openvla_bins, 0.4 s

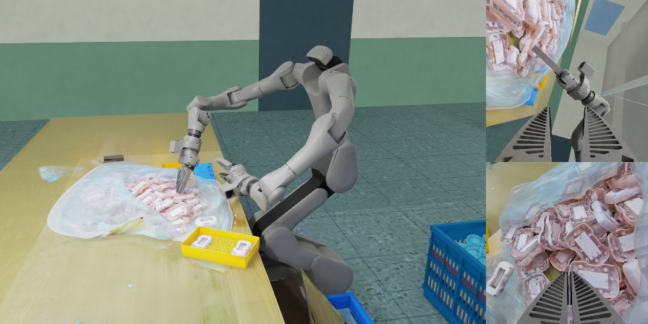R -274 122 1904, -24 96 -12, -62 -6 79, 4. L -92 23 1785, -54 -30 78, -23 -85 -48, 60. Camera 839, 0 -94 -34

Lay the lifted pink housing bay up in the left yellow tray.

128 128 127 128 128 128 0 128 128 128 128 128 128 157
